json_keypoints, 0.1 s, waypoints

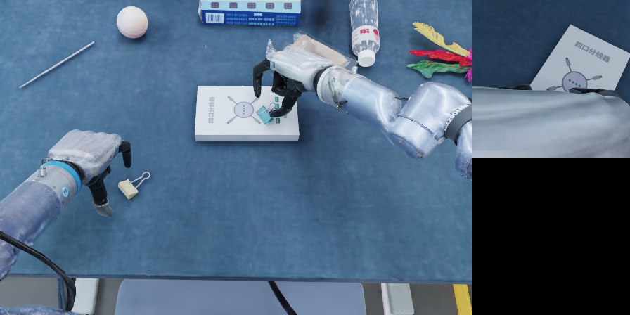R 455 -29 69, -37 57 -74, 84 55 1, 43, tips -17 98 109, -35 134 127, -33 76 79, -49 76 68, -62 75 55. L 287 210 64, -16 -29 -94, 98 -16 -12, 80, tips 8 79 128, 23 147 139, 30 74 94, 41 75 75, 56 74 64. Camera -4 2 715, 47 2 -88, 5 -100 0
{"right": {"points": [498.4, -97.0, 157.5, 428.3, -45.8, 68.9, 480.8, -11.7, 69.2], "thumb": [-16.7, 97.8, 109.2], "index": [-34.8, 133.9, 127.5], "middle": [-33.5, 76.3, 79.4], "ring": [-48.8, 76.5, 68.4], "little": [-62.3, 74.9, 55.4]}, "left": {"points": [306.0, 245.2, 176.6, 335.5, 201.9, 57.7, 237.5, 218.1, 69.5], "thumb": [8.2, 79.2, 127.9], "index": [23.1, 147.1, 139.2], "middle": [29.7, 73.6, 94.3], "ring": [41.2, 75.1, 74.9], "little": [56.3, 73.6, 64.2]}}

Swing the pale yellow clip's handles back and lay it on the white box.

{"right": {"points": [495.8, -106.7, 182.6, 423.2, -57.6, 93.7, 481.3, -20.7, 93.3], "thumb": [-16.4, 98.3, 108.5], "index": [-34.7, 133.1, 127.4]}, "left": {"points": [305.8, 244.9, 177.1, 339.0, 200.9, 57.9, 234.2, 218.6, 70.1], "thumb": [8.2, 79.4, 127.8], "index": [23.1, 146.9, 139.3]}}
